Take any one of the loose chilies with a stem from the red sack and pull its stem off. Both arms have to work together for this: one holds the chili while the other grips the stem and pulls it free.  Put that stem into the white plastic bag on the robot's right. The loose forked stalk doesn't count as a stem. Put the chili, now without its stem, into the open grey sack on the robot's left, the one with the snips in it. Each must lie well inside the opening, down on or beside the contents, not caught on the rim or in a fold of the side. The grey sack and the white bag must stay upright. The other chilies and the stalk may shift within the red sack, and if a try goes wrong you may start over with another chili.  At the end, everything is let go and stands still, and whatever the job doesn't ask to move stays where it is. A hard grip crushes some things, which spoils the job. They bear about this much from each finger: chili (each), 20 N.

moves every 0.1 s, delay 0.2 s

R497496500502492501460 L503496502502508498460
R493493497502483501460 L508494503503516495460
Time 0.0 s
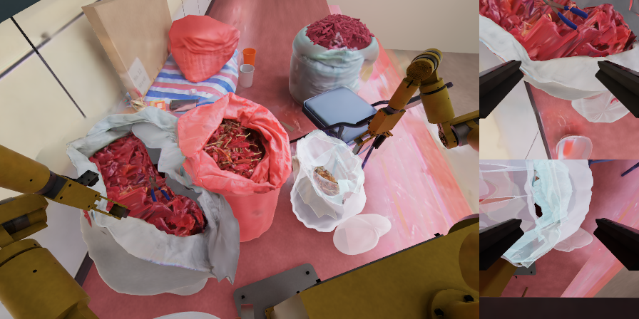C553 R637687399500600498595501531092e681634375 L418635317496597525593513465092e381594283

R493491497503481501460 L508494503503518494461e489505483
R492490498503481502460e514482503 L508494503502518494481e488504480
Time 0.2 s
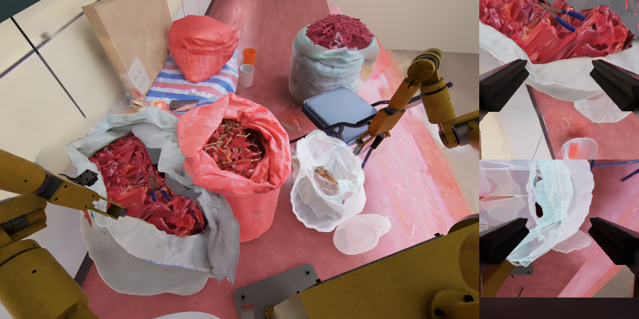C553 R636686399499600500592501538071e681634375 L418633318500596528589513457071e380594282

R492491498503481502472e517480503 L505493503502516494500
R495490499503482501486 L507493503503517494500
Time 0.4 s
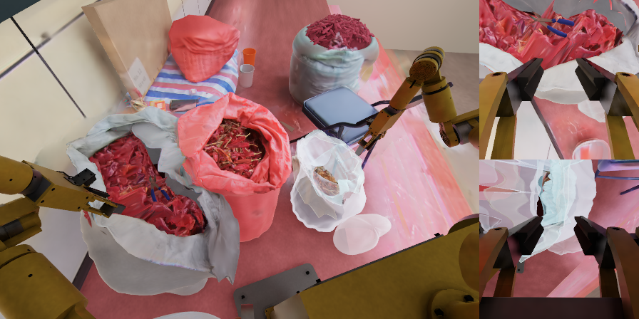C553 R634684399498600502586501552038e682632375 L420632319508595529582510444043e378596279

R494491499503481501500 L508493503503517494500
R492491498503481502500 L508493503503518494500e494504489
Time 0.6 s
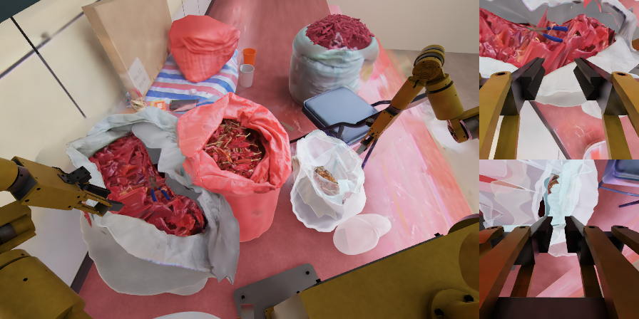C553 R632682399496600504577500563016e685628376 L421629319515594530575509434041e377597277

R493491498503482502500e511486501 L509493503503518494500e494503488
R493491498504482502500e512484501 L506493503502516495500
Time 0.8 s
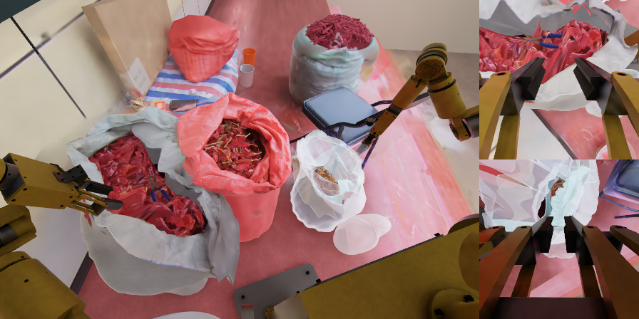C553 R631680399494600506567499574015e686626376 L423627320523592530565508424041e376599275

R499494499502490500500 L505497502501510497500
L504501500
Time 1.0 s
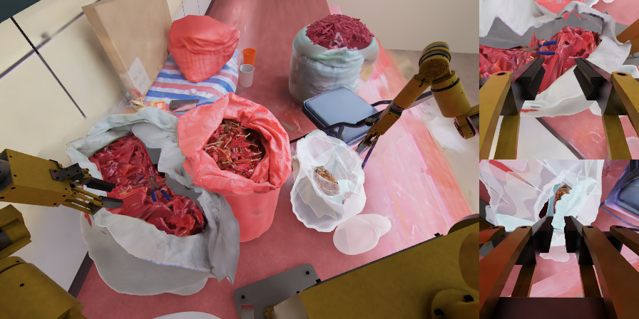C553 R629678398491599508556498583015e688624376 L424626321531591529555508417041e375599273

L503502499
L502502500
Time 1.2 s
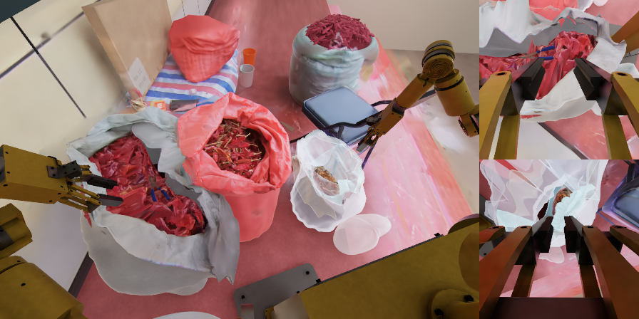C553 R629677399491599509552497585015e689622377 L424625321534590528551508414041e375600273

L502501500
L503501499
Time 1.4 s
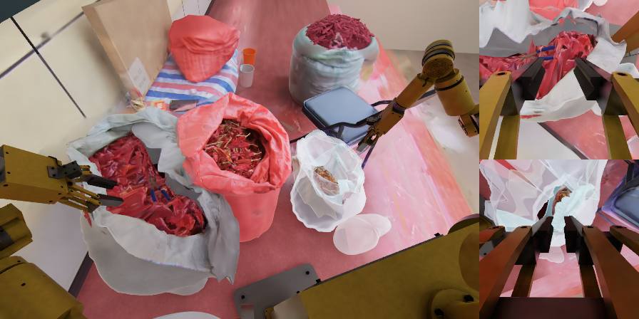C553 R629677399491599509552497585015e689622377 L424625321534590528551507414041e375600274

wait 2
R493499501500498501500e496500501
R474494504500494504500e483501505
R449488506500489507500e466499509
R426481504500484508500e449495512
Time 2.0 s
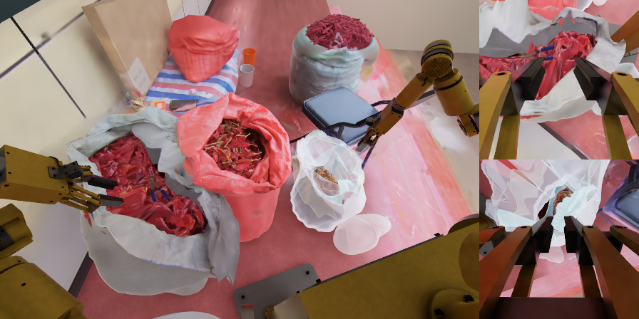C553 R627677399490599508549498587015e687622377 L425625321534590528551507414041e375600274

R411473501501480509500e435488511
R402466495502476508500e426481508
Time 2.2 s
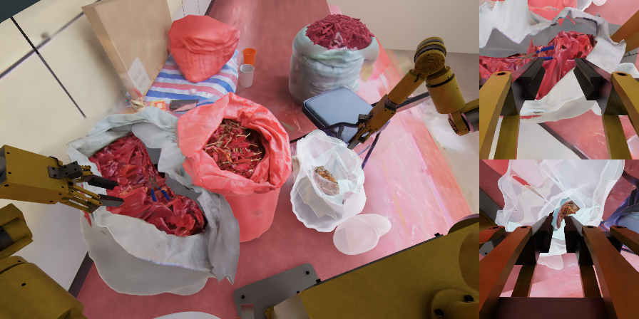C553 R615674401484599507541500591015e679622379 L425625321534590528550507414041e375600274

R401461488505474506500e421472502
R403458481507472504500e421464495
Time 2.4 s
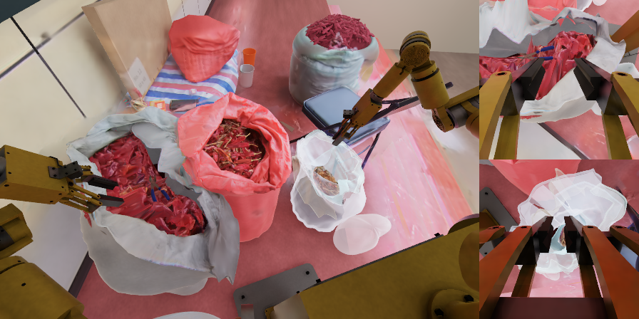C553 R596669401478597505526501597015e666619381 L425625321534590528550507414041e375600274

R414459475508473501500e427460488
R427462473510476499500e435458482
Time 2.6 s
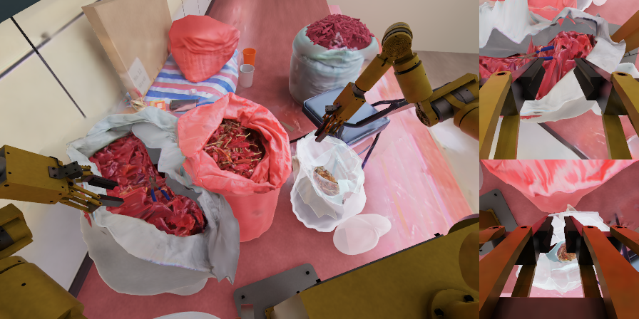C553 R576661399474596504506497600015e650613382 L425625321534590528550507414041e375600274

R441468474510479498500e447463479
R459476479508484498500e461471481
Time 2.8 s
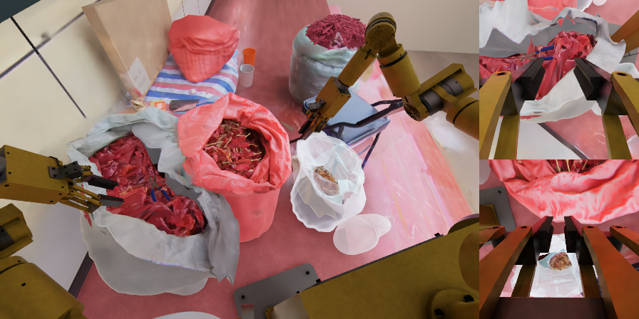C553 R560653395473596505487491599015e635605379 L425625321534590528550507414041e375600274

R476485485505491499500e477483487
R490493493502497499500e490492494
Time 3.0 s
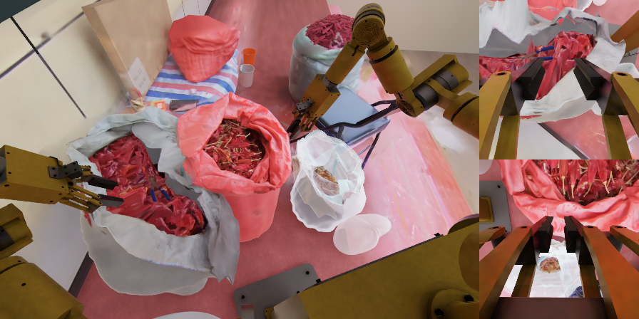C553 R549648391474596508472484595015e626599376 L425625321534590528550507414041e375600274

R497498499
hold
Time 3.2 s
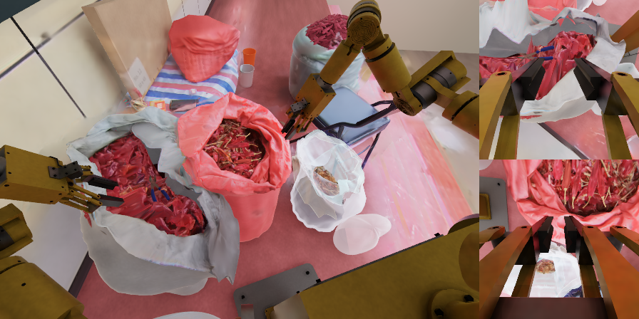C553 R545645388474596510468482593015e621596373 L425625321534590528550507414041e375600274

hold
hold
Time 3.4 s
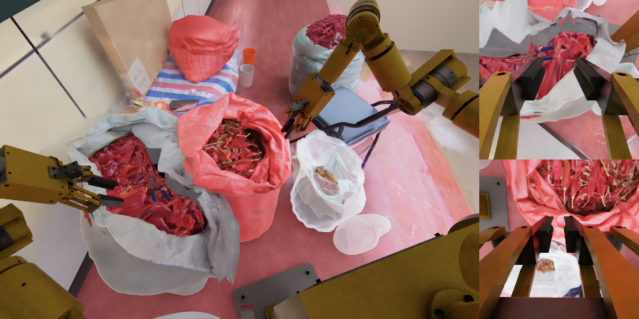C553 R545645389474596510468482593015e621595373 L425625321534590528550507414041e375600274

hold
R493507500e498504499
R477524503499501501500e489510494
R461546505497502501500e480518487
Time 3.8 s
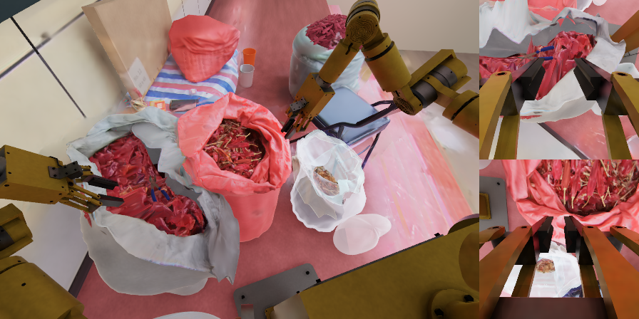C553 R544645389474596510468482593015e620595373 L425625321534590528550507414041e375600274

R457565504497502499500e474522481
R463572501499501497500e473522478
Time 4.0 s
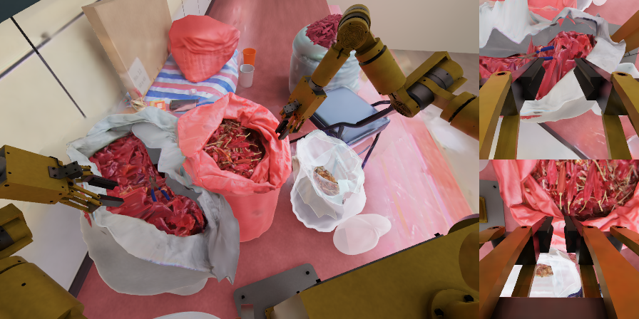C553 R537651391473596510469481593015e618597371 L425625321534590528550507414041e375600274

R474566498500500497500e478520480
R486544495500500498500e486513487
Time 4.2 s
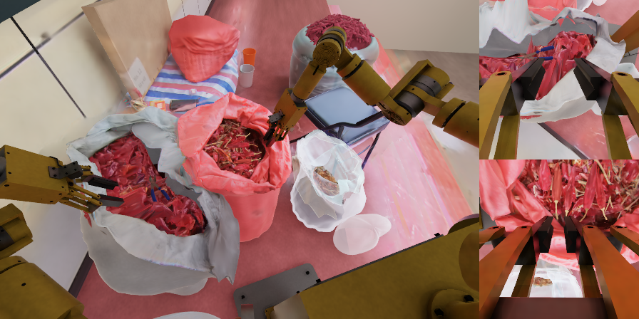C553 R528664394473596510471482594015e612601367 L425625321534590528550507414041e375600274

R496519496e494506494
R500505498
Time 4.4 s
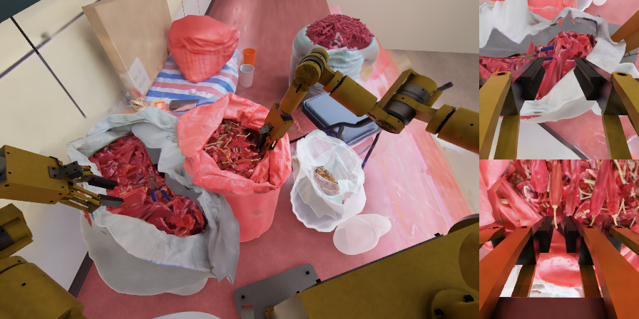C553 R523677393475596510471482594015e608605364 L425625321534590528550507414041e375600274

hold
hold
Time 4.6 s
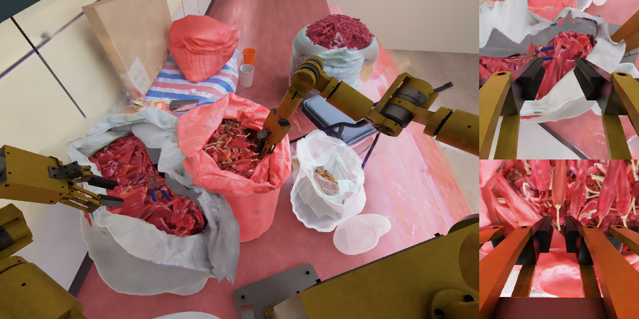C553 R523680393476597510470482594015e608606363 L425625321534590528550507414041e375600274

hold
R497509501e497502497
R492526501e494507493
R493531498500499499500e493509492
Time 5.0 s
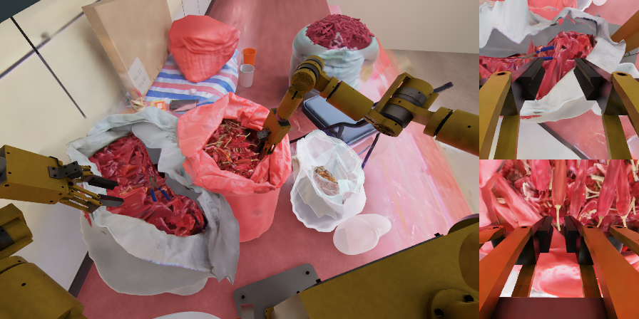C553 R523680393476596511470482594015e607607363 L425625321534590528550507414041e375600274

R498516497e496505495
R499504498
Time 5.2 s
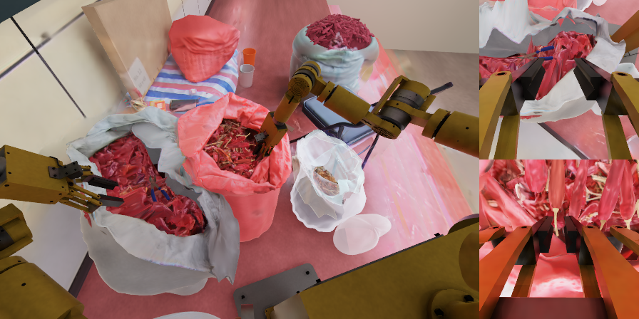C553 R521685394476596511470482594015e606608362 L425625321534590528550507414041e375600274

hold
hold
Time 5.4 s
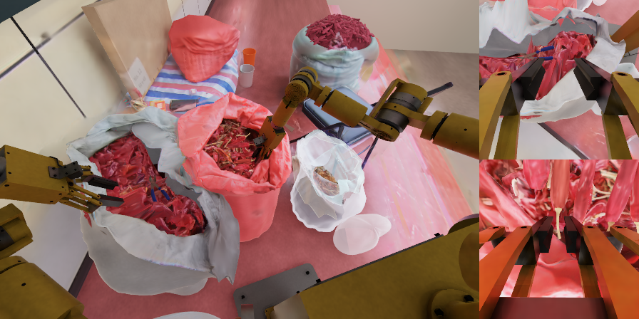C553 R520688394476597511470482594015e605609361 L425625321534590528550507414041e375600274

hold
R500501500500500500495
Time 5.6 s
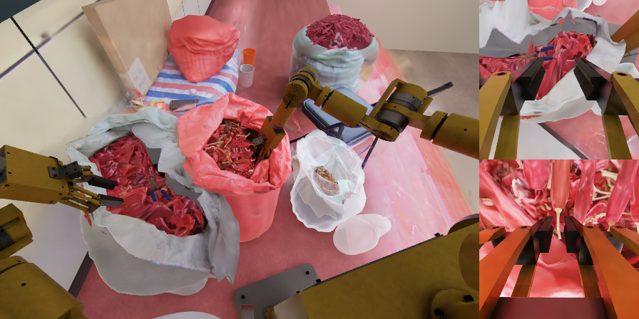C553 R520688393476597511470482594015e605609361 L425625321534590528550507414041e375600274

R500502500500500500495
R500502500500500500494
R500502500500500500495
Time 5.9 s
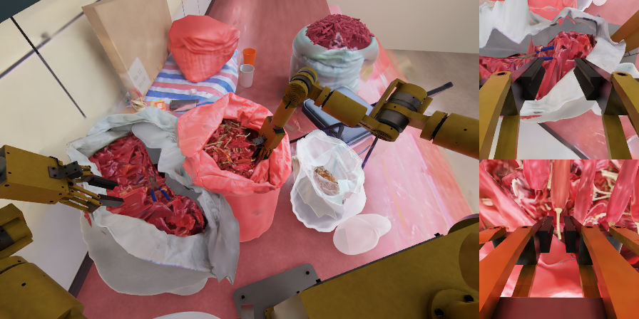C553 R520689393476597511470482594013e605609361 L425625321534590528550507414041e375600274

R500501500500500500495
hold
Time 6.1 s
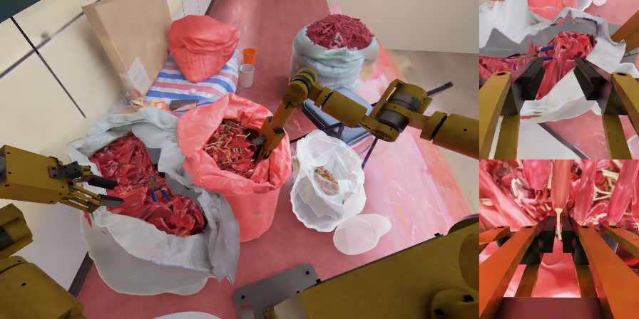C553 R520689393476597511470482594007e605609361 L425625321534590528550507414041e375600274

hold
hold
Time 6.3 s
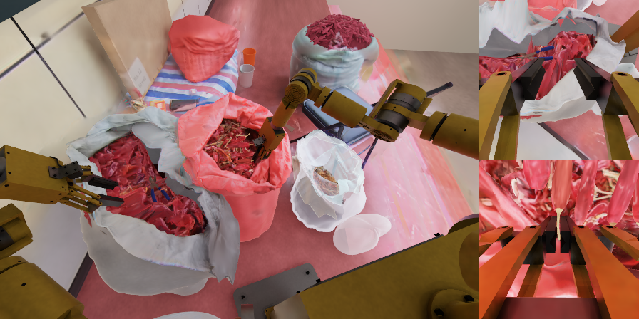C553 R520689393476597511470482594004e605609361 L425625321534590528550507414041e375600274

R500500500500500500506
R498484501500500501500e501493502
R495442502501500504500e502475506
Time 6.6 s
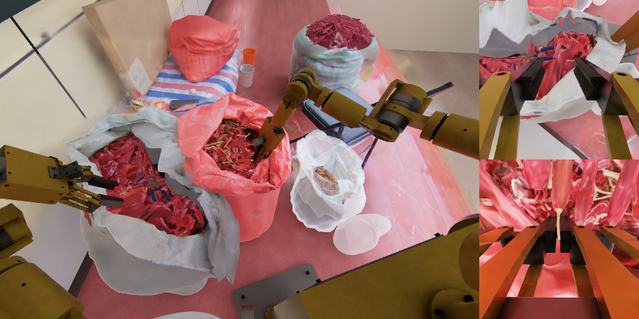C553 R520689393476597511470482594004e605609361 L425625321534590528550507414041e375600274

R496398502503499506500e505456509
R501378499506498507500e507445507
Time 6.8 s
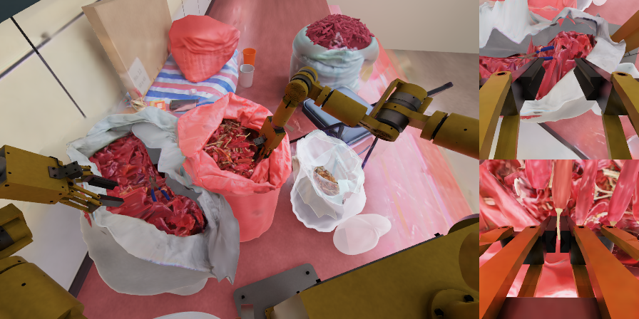C553 R520685392476597510469483594004e605607361 L425625321534590528550507414041e375600274

R506385496507498507500e510448506
R508424497505499505500e508465503
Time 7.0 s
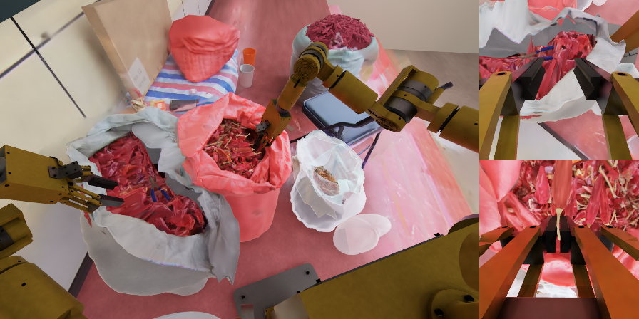C553 R520662391472595511469480593004e606597362 L425625321534590528550507414041e375600274

R503467500502500503500e504485501
R501492501
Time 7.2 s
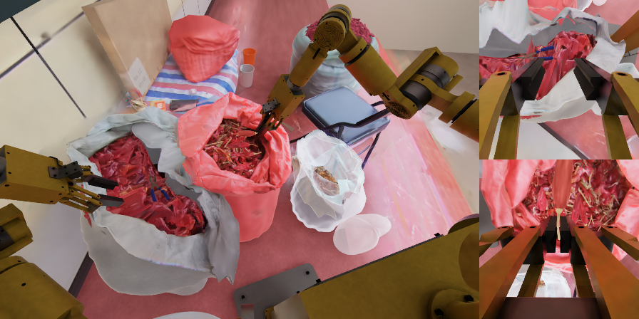C553 R521641390467593515468474591004e608588363 L425625321534590528550507414041e375600274

hold
hold
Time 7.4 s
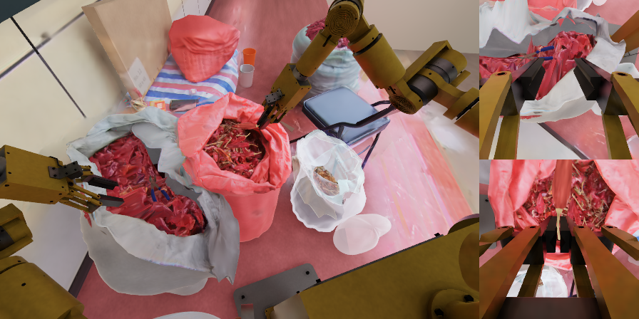C553 R521635390466592516469472591004e609585363 L425625321534590528550507414041e375600274

hold
L505498505500501499500e502499504
L520494520500503496500e508495516
L541489537499506494500e518490532
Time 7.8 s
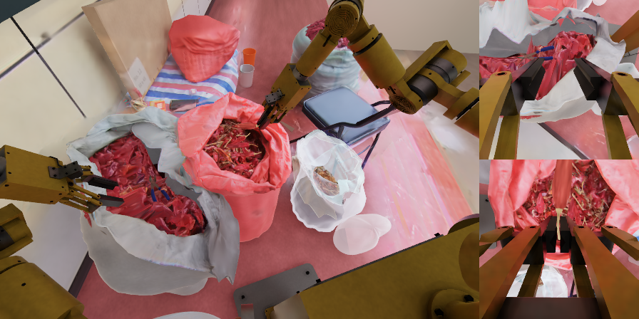C553 R522635390466592516469472591004e609585363 L425625322535590528550507414041e375600274

L560486551498509493500e530484545
L574487561499510494500e541481553
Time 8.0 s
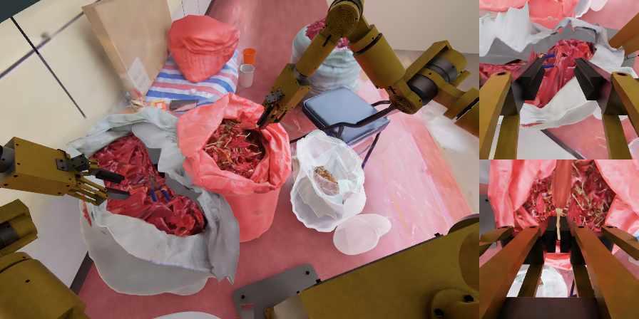C553 R522635390466592516469472591004e609585363 L431623327539588527548505412041e378598278

L586491566500509495500e553480556
L591498567500508497500e562479553
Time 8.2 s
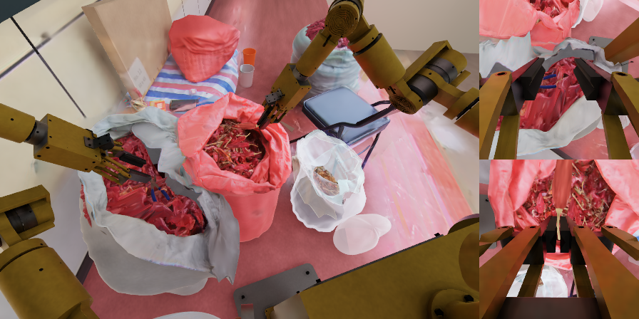C553 R522635390466593516469472591004e609585363 L445620339545586523542502409041e385595288

L593506566501507501500e570478548
L587512558503506504500e571481539
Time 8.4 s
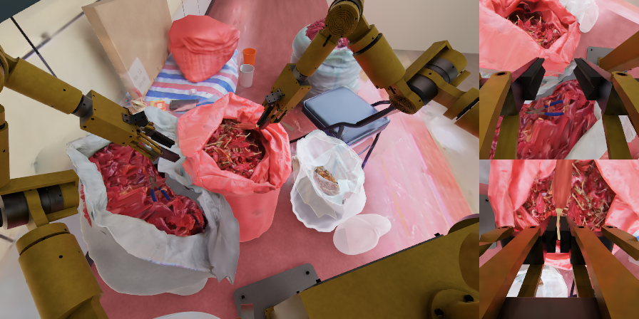C553 R522635390466593516469472591004e609585363 L463619354550584521537501407041e396591299

L578514549505505505500e568485529
L564516539505504506500e560489520
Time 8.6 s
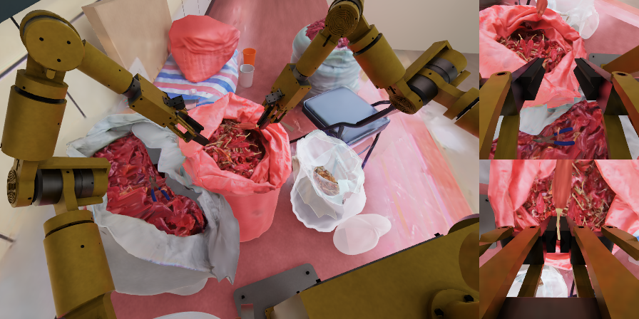C553 R522635390466593516469472591004e609585363 L481620368550584520533503406041e410587308

L549514527504504505500e549492513
L529508514503502503500e529495506
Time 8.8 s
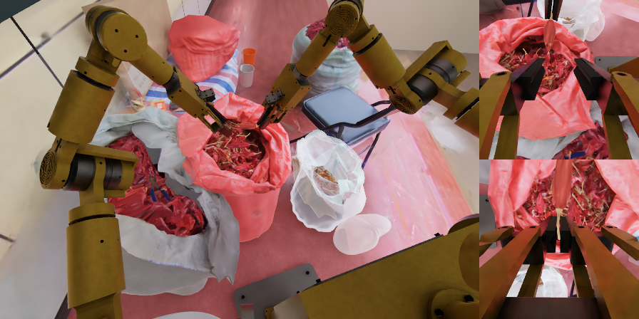C553 R522635390466593516469472591004e609585363 L496623378547585522531508405041e423584313

L512503505e512498502
L502501501
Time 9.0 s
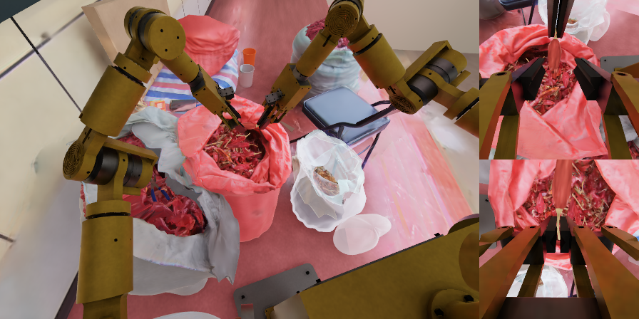C553 R522635390466593516469472591004e609585363 L505625383545586524528511405041e432583316

hold
hold
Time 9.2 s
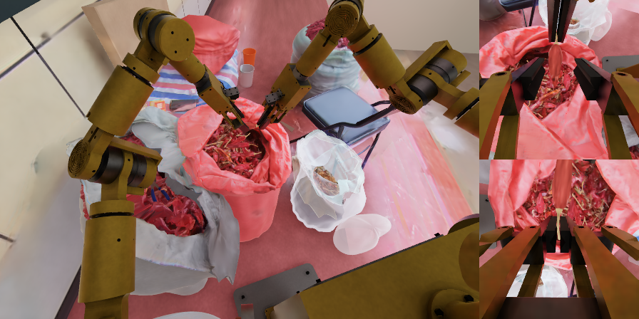C553 R522635390466593516469472591004e609585363 L507626384545586524528512405041e434582316

hold
L506508504e506503502
L516525513500499500500e514511504
L518530513e516513505
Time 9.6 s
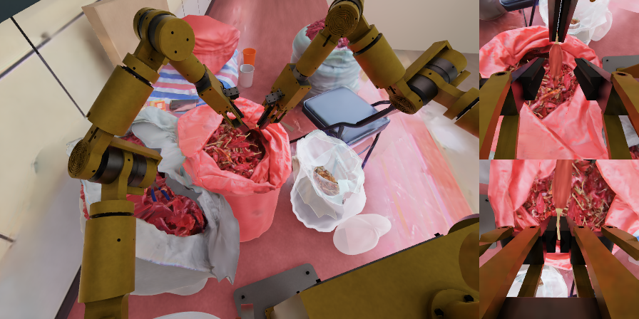C553 R522635390466593516469472591004e609585363 L507626385545586525528513405041e434583316

L510518505e510507503
L502505500
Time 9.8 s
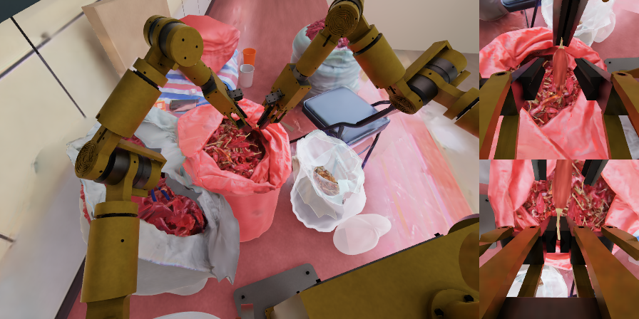C553 R522635390466593516469472591004e609585363 L511631388545586525529513405041e436585317

hold
hold
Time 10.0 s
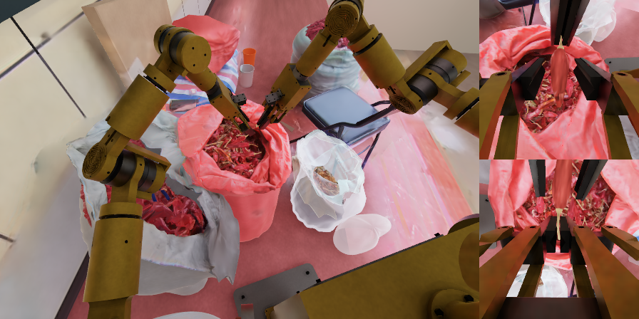C553 R522635390466593516469472591004e609585363 L512634388544586525529512405041e438587317

hold
L500500500500499500495
L500500500500499500495
L500500500500500500493
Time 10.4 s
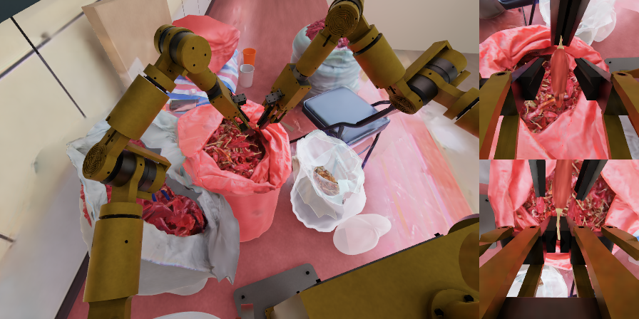C553 R522635390466593516469472591004e609585363 L512634388544586525529512405041e438587317

L500500500500500500493
L500500500500500500493
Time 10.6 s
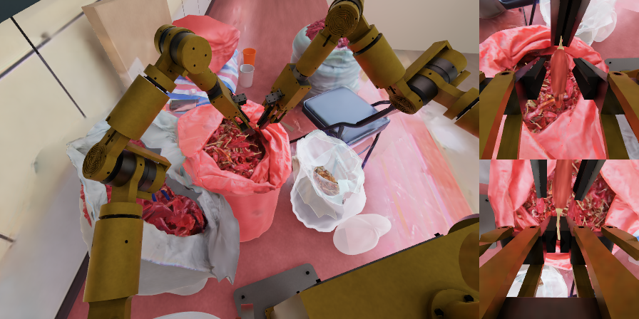C553 R522635390466593516469472591004e609585363 L512634388544586525529512405037e438587317

L500500500500500500493
L500500500500500500493
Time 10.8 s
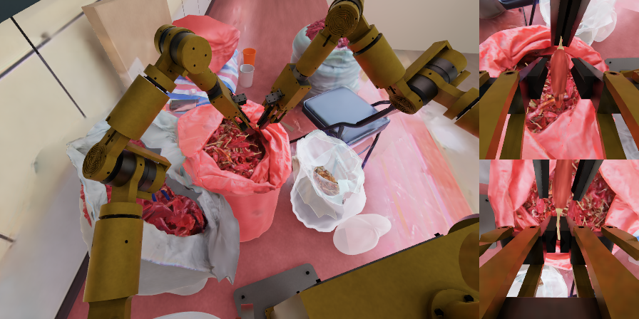C553 R522635390466593516469472591004e609585363 L512634388544586525529512405032e438587317

L500500500500500500493
L500500500500500500493
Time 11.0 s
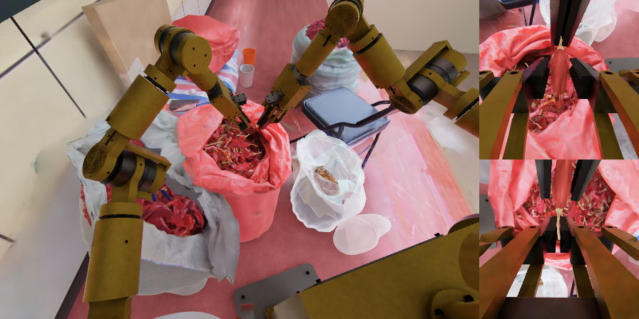C553 R522635390466593516469472591004e609585363 L512634388544586525529512405027e438587317

L500500500500500500493
L500500500500500500493
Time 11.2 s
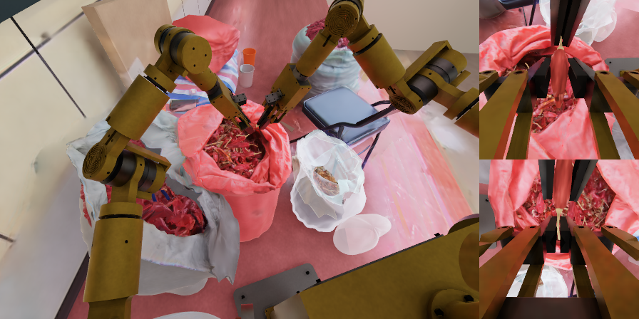C553 R522635390466593516469472591004e609585363 L512634388544586525529512405022e438587317

L500500500500500500494
hold
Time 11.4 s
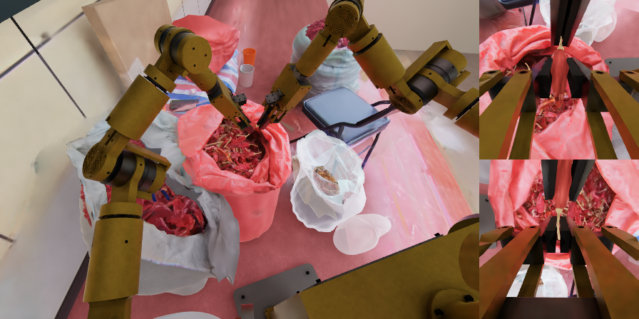C553 R522635390466593516469472591004e609585363 L512634388544586525529512405018e438587317

hold
hold
